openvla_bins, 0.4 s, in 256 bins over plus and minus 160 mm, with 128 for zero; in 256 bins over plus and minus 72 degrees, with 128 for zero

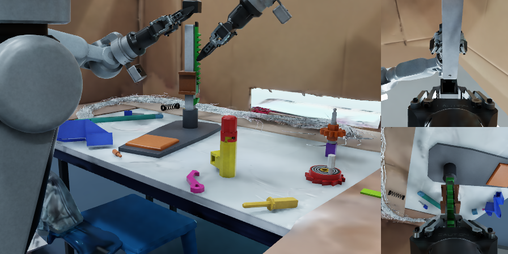R 26 -182 1038, -67 63 38, -30 24 -92, 14. L 4 -302 1013, 84 -40 -37, 30 -24 92, 34. Camera 272, 1 -97 -24

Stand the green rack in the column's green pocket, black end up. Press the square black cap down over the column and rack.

127 132 129 128 128 128 0 128 128 129 128 128 128 0
